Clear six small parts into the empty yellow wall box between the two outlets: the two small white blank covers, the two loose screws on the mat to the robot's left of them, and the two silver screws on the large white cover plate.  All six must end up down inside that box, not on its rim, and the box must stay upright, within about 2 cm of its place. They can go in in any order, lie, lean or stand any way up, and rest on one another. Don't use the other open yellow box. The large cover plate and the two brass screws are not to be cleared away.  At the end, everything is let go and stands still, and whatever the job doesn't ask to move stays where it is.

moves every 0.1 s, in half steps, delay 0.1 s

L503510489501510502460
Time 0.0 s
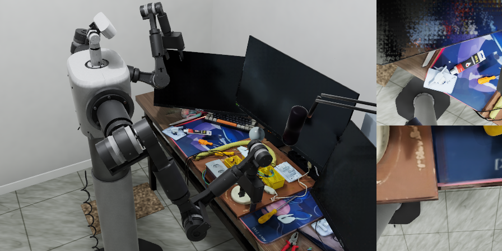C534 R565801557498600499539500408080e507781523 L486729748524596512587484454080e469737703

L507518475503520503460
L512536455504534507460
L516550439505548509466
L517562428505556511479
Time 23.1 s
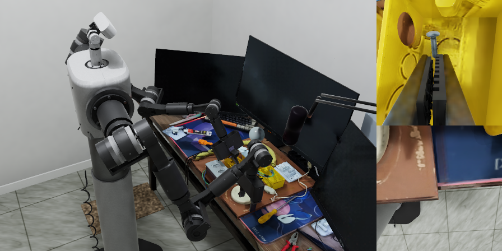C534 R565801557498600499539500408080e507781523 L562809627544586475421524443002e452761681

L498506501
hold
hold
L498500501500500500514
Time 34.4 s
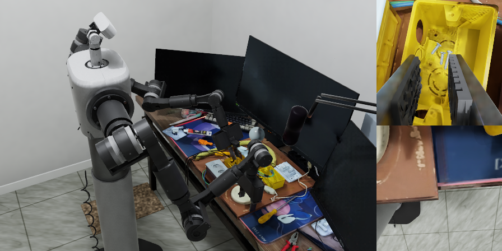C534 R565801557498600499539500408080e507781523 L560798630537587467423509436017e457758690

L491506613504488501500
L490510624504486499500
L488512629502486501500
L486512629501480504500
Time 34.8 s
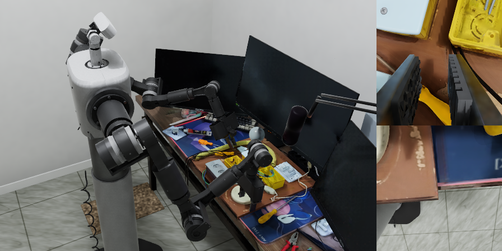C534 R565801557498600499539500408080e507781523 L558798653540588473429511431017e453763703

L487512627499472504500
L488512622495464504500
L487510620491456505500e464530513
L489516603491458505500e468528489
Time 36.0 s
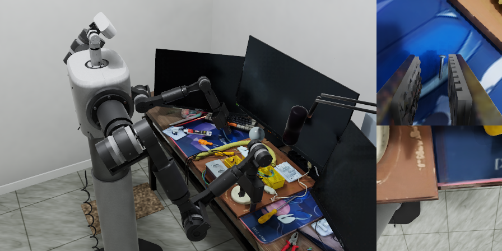C534 R565801557498600499539500408080e507781523 L558811697545589488472501404017e443772709

hold
L507512494499508502500
L513526488499516502500
L516530489500510500500
L516532491500504500500e510492485
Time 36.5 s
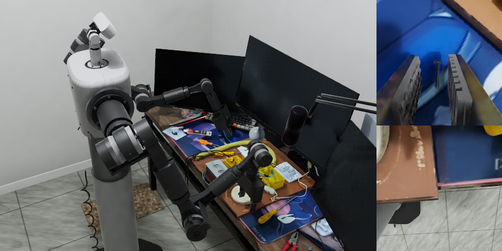C534 R565801557498600499539500408080e507781523 L560815696543589485466500406017e444771709

L508518493e508494485
L501502496
hold
hold
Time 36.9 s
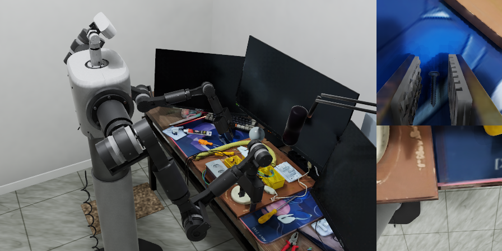C534 R565801557498600499539500408080e507781523 L561819695542589484465500406017e445770707

hold
L502502499
L504504499501502502500
L502504499
L504502499
L504504499
hold
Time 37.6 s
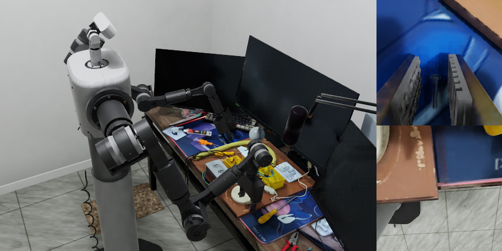C534 R565801557498600499539500408080e507781523 L562819695542589484464500407017e446770707

L502502499
L502504499
L504504499
hold
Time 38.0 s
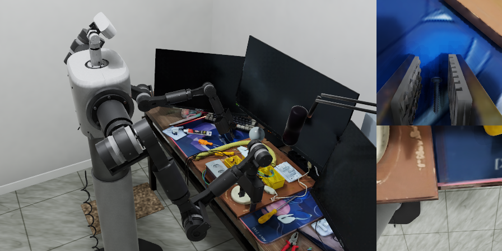C534 R565801557498600499539500408080e507781523 L562820695542589484464500407017e446769707

L502502499
L502504499
L500500500
L500500500
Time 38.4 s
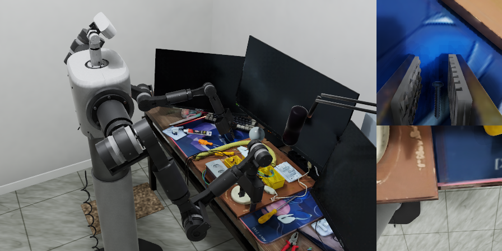C534 R565801557498600499539500408080e507781523 L563820695542589484464500407017e447769707

hold
hold
L500500500500500500488
L500500500500500500488
hold
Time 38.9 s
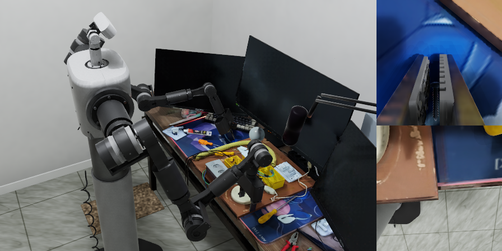C534 R565801557498600499539500408080e507781523 L563820695542589484464500407006e447769707

hold
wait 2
L500500500500500500506
hold
L492486502
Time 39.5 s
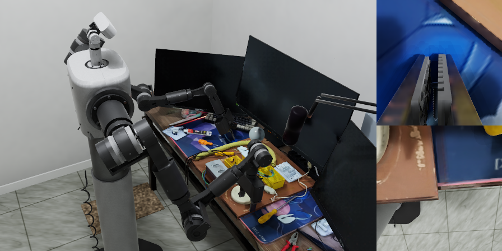C534 R565801557498600499539500408080e507781523 L563820695542589484464500407005e447769707

L485470506
L486466508
L488468508
L493482504
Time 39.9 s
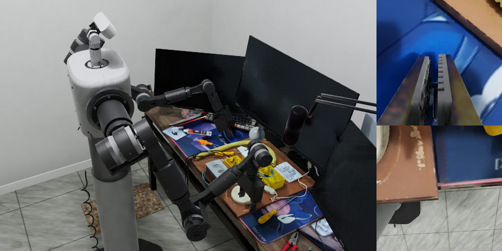C534 R565801557498600499539500408080e507781523 L560815695541589483463500407005e446770707

L499496502
hold
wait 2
L491480498500502500500
L485462498500506500500
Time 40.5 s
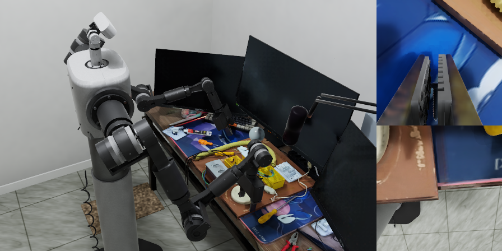C534 R565801557498600499539500408080e507781523 L559813695541589483463500407005e445770708

L482448487499510498500
L478440475499514498500
L490456451501518496500
L503472430501522496500
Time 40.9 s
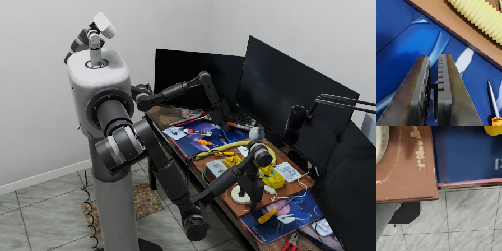C534 R565801557498600499539500408080e507781523 L554803692540589480456500410005e445770707

L508484400499526496500
L515490379499530496500
L514492369498532494500
L514490369498532492500
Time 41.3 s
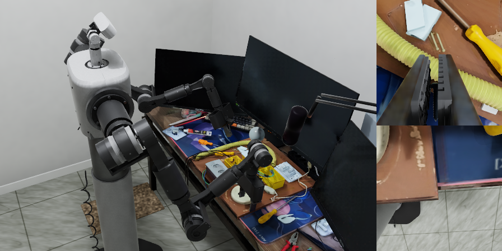C534 R565801557498600499539500408080e507781523 L556799670539588471438501421005e449767700

L514492369498532494500
L514492369498532492500
L512492376498530492500
L512496384498526492500
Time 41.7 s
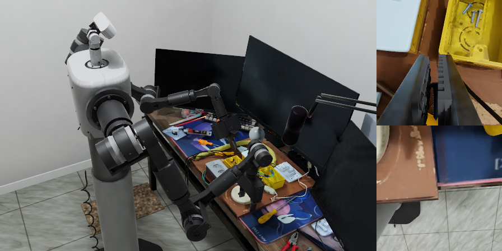C534 R565801557498600499539500408080e507781523 L559798643535585461421504438005e453762690

L510514412498520494500
L506532436499514496500e512484490
L505548461499506498500e506494500
L504558484
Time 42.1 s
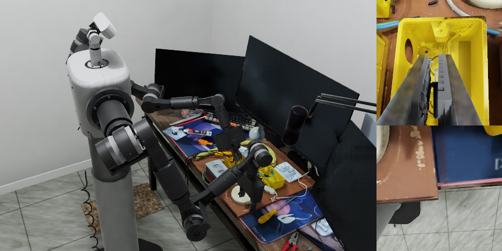C534 R565801557498600499539500408080e507781523 L562802625534582454414507449005e456757684

L502548491
L500536494
L499518498
L498504501
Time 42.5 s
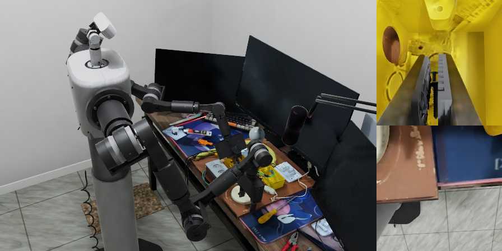C534 R565801557498600499539500408080e507781523 L563811624534583455414507449005e456757683

hold
hold
L500500500500502500522
L499500498500502500522
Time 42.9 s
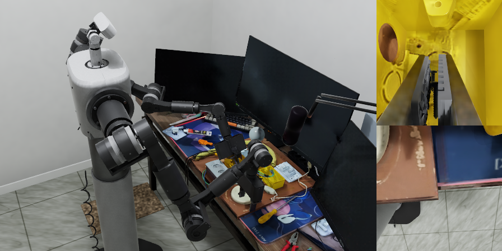C534 R565801557498600499539500408080e507781523 L563811624533583455414507449011e456757683

L500500500500500500509
hold
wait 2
L498478501
L497456503
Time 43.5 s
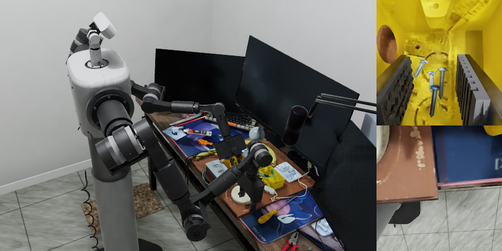C534 R565801557498600499539500408080e507781523 L562811624533583455414507450027e456757684

L501440516499496498500
L502434529500492500500
L505456553500482500500
L510478570498474501500e493520548
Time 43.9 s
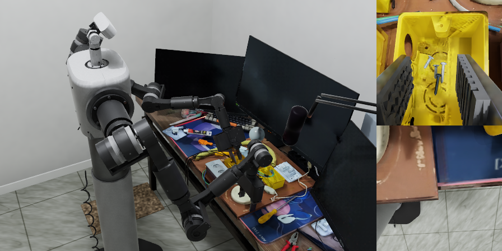C534 R565801557498600499539500408080e507781523 L562800628535583457416507446027e456758687

L511500595496466501500e484530561
L514514621498458501500
L512522628496456501500
L512520626494456500500
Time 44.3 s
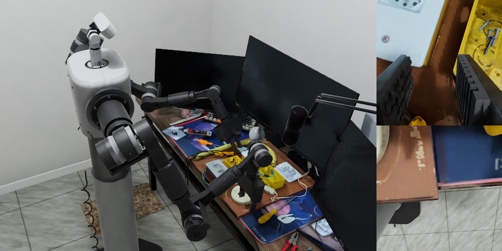C534 R565801557498600499539500408080e507781523 L564799648544583465434504425027e453764697

L515524602494464500500
L519530578496470499500
L519534544496480499500
L520534517498490501500e499500482
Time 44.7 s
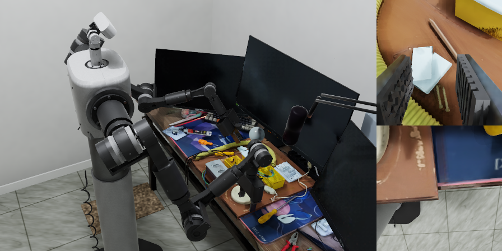C534 R565801557498600499539500408080e507781523 L568803667553581474455502411027e448768703

L510520505e500498479
L500504494
hold
hold
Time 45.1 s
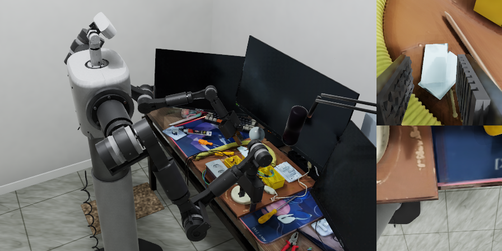C534 R565801557498600499539500408080e507781523 L571807670554581476459501409027e448768700

hold
L508514498500498500500
L515526494500494500500
L516528491
L516528491
L509514495
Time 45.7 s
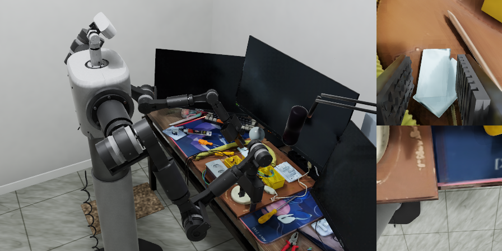C534 R565801557498600499539500408080e507781523 L574812669555581478462500407027e449767699

Le499500488
Le499500488
hold
hold
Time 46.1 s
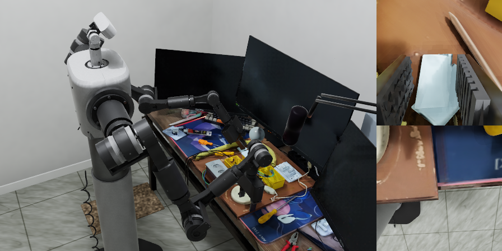C534 R565801557498600499539500408080e507781523 L575813668555581478462500408027e450766697

hold
L502502499500498500500
L502504499
L501504498500498500500
L501504498
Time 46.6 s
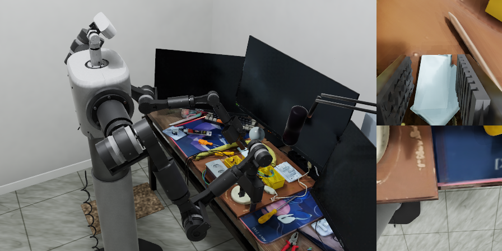C534 R565801557498600499539500408080e507781523 L575813668555581478462501407027e450766697

L502504499
L504504499
L504504499
L502504499
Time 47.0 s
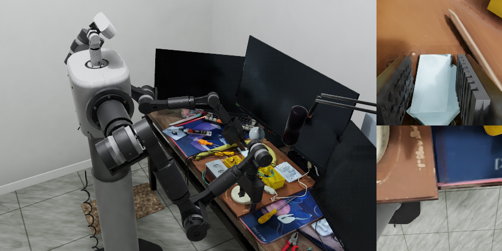C534 R565801557498600499539500408080e507781523 L575814668555581478463500407027e450766696

L502504499e500498485
L504506499e500498485
L503506495
L500500500
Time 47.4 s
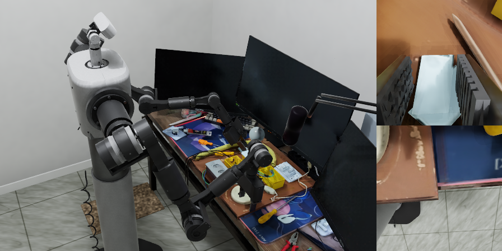C534 R565801557498600499539500408080e507781523 L576815668556580479463501407027e450766695

L500500500
hold
hold
L500500500500500500486
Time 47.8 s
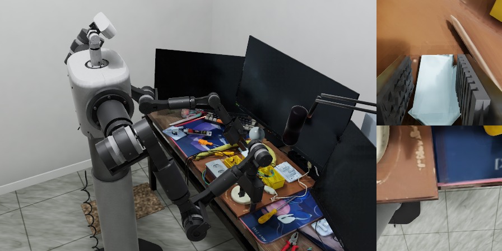C534 R565801557498600499539500408080e507781523 L576815668555580478463500407027e450765695

L500500500500500500486
L500500500500500500494
L500500500500500500494
L496484501500500500494
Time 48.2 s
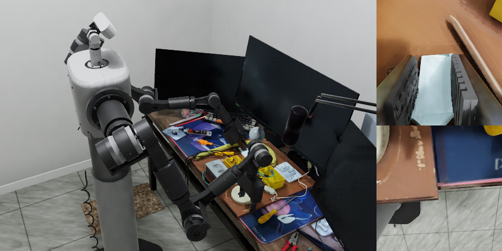C534 R565801557498600499539500408080e507781523 L576815668555580478463500407020e450766695

L492468502500500500504
L489468505
L486470508
L489484505
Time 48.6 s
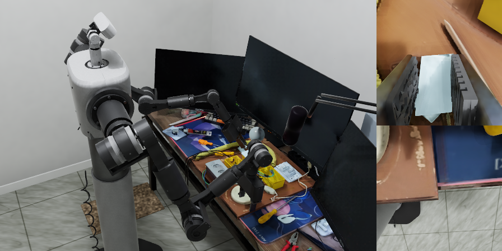C534 R565801557498600499539500408080e507781523 L574811668555581478463500407020e450766695

L499496502
hold
hold
L489484499500502500500
L476468497501506502500
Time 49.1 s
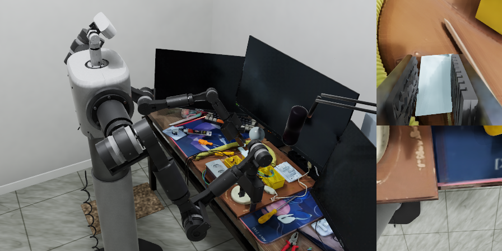C534 R565801557498600499539500408080e507781523 L572808668555581478462500407020e449767695

L474462481501512502500
L472460469501516502500
L476470438501522502500
L483480413502528501500
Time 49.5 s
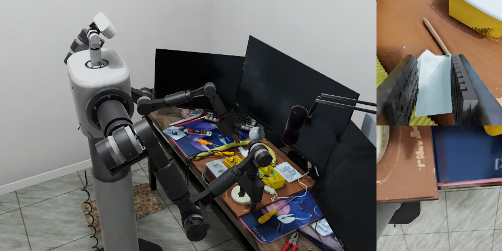C534 R565801557498600499539500408080e507781523 L566801664551582473454500411020e448767694

L483486392501534504500
L485486384499536502500
L489490391498534501500
L490494401498532501500
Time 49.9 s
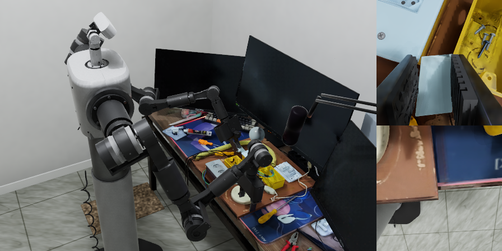C534 R565801557498600499539500408080e507781523 L563798642541583462433499426020e452763688

L493512425498522501500e520476490
L496530443498516501500e513484496
L499546469502510499500
L501552483
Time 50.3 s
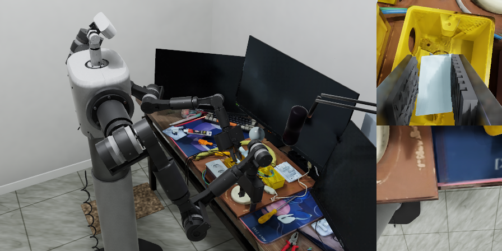C534 R565801557498600499539500408080e507781523 L561801627534582455422498437020e455758685

L499544490
L498536494
L499518498e505498509
L500504500e505496511
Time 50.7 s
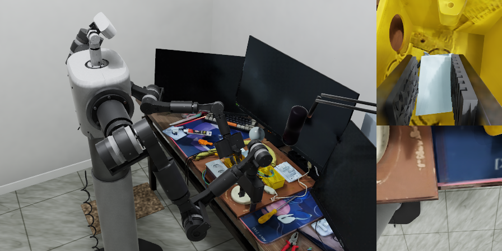C534 R565801557498600499539500408080e507781523 L562811624534582455421498438020e455758684

hold
hold
hold
hold
L500500500500500500514
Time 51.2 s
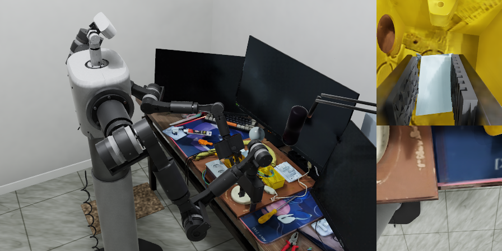C534 R565801557498600499539500408080e507781523 L561811624534582454421498439020e455759684

L500500500498500501512
hold
hold
hold
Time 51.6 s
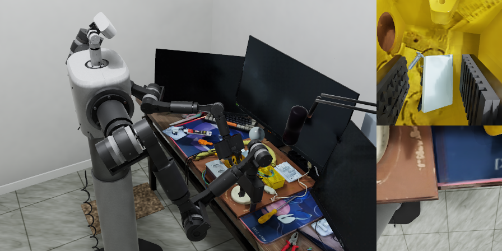C534 R565801557498600499539500408080e507781523 L561811624533582454421498439032e455759685

hold
L499478502
L497458503
L498444515
L500436527502498499500
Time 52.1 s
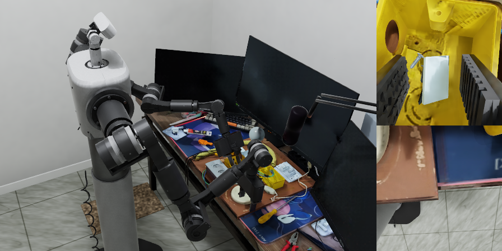C534 R565801557498600499539500408080e507781523 L560806625533583454421497439032e456759686

L503456553501494498500
L506478571501492496500e493518556
L509502602501488496500e485528571
L510516628505484494500
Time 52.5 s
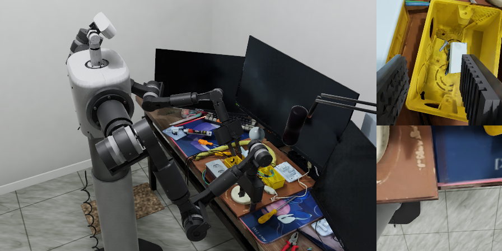C534 R565801557498600499539500408080e507781523 L561798637537582456424499435032e455760694

L508520619503486495500
L506518600501488496500
L503516576501490498500
L505514559499492498500
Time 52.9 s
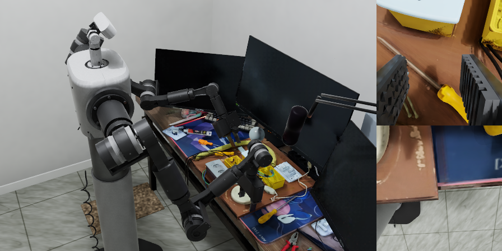C534 R565801557498600499539500408080e507781523 L563801659543582462430503428032e451766705

L510520547499494498500
L514526540501494498500
L517530522
L516534506
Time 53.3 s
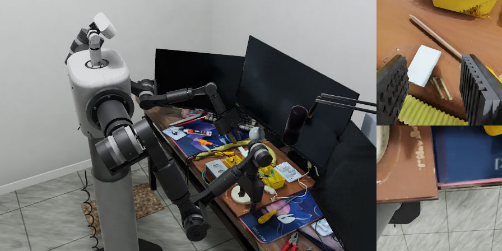C534 R565801557498600499539500408080e507781523 L566805668547581464434505425032e449767709

L508520500
L502504499
hold
hold
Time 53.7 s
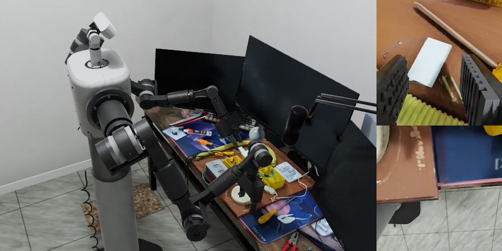C534 R565801557498600499539500408080e507781523 L567809669547581464434505425032e449767709

L504506499497500497507
L510510499494502493507
L514522498491504492500
L518528497489506491500
L511526495493504496500
